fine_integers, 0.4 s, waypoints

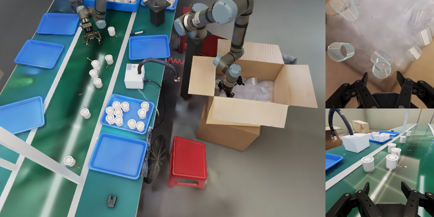R 605 -307 74, 29 82 -49, 94 -33 0, 81. L 150 681 17, 0 0 -100, 20 98 0, 76. Camera 1072 1026 1466, -31 -35 -88, -74 67 0
60479,-30673,7372,-18740,-13272,-10948,8148,15000,68062,1658,-3087,-31259,35,7595

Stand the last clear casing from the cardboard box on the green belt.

60485,-30678,7378,-18743,-13264,-10953,8162,14884,68129,-2484,-3068,-31260,41,5741
